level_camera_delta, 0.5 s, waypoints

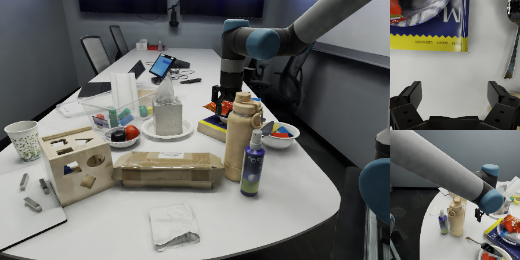R 125 303 764, 1 100 1, 76 0 -66, 72. Camera 437, 1 43 90, 100 -2 0

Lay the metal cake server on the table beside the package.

R608519464500493500499
